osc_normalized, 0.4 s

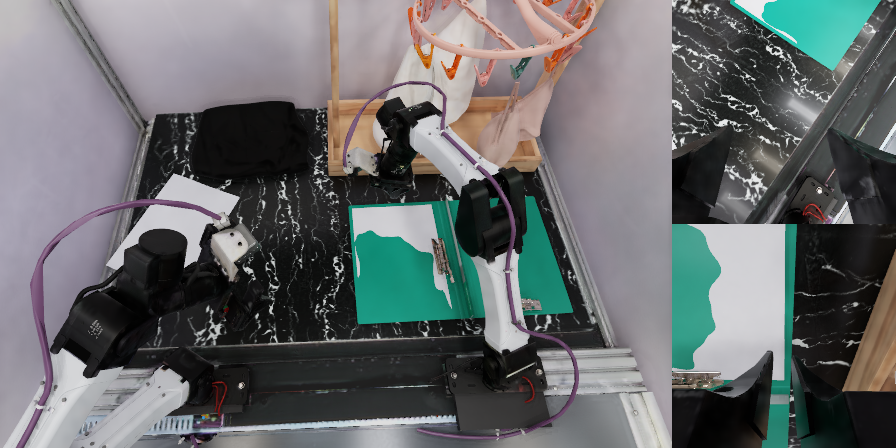R 425 -132 82, -1 26 -97, 100 2 0, 18. L 143 163 255, 47 -67 -57, -82 -58 1, 91. Camera -104 20 899, 48 -1 -88, -4 -100 -1

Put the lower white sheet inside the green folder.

[0.004, -0.002, 0.004, -0.002, 0.003, 0.000, 0.61, 0.000, 0.000, 0.000, 0.000, 0.000, 0.000, -1.00]
